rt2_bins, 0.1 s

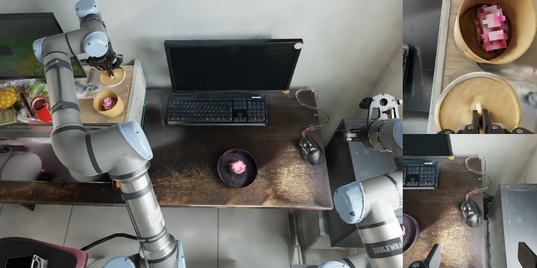R 373 -379 431, 49 1 -87, 1 -100 0, 88. L 751 452 270, -4 3 -100, -13 99 3, 8. Camera -115 5 1292, 49 6 -87, 3 -100 -5

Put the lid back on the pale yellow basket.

0 128 128 128 128 128 128 0 125 127 131 127 127 118 255
